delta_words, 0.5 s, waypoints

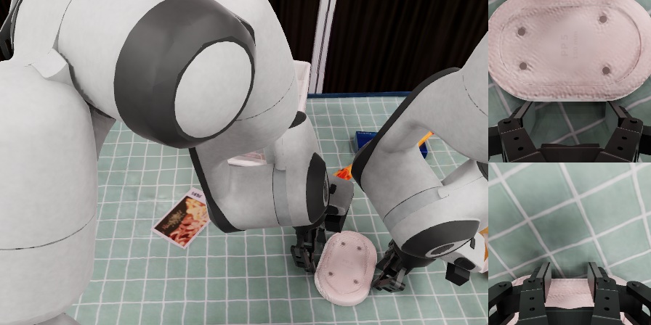R 268 770 449, -23 97 10, -40 0 -92, 36. L 148 778 500, 25 96 -10, -39 0 -92, 66. Camera 795, 1 72 69, 100 -1 0

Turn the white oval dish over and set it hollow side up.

R left 8 up 7 away 3 tipaway 1 tipleft 3 close 1 L right 5 up 1 near 3 tipaway 0 open 1
